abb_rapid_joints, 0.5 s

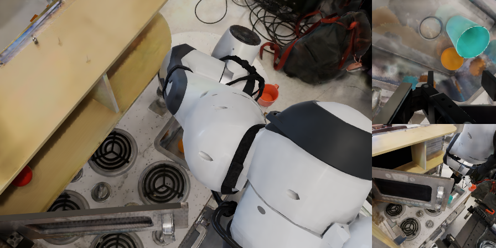R joints 21 71 -43 -99 90 123 -106, 581 -146 29, 11 30 -95, -55 81 19, 66. Camera 363 206 970, 23 -34 -91, -82 -57 0
MoveAbsJ [21.1,71.4,-43.4,-98.7,90.2,123.2,-105.8], vmax, fine, tool0;
g_MoveTo 65.7;

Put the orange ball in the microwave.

MoveAbsJ [20.1,75.7,-41.0,-94.4,92.3,125.0,-105.1], vmax, fine, tool0;
g_MoveTo 64.8;
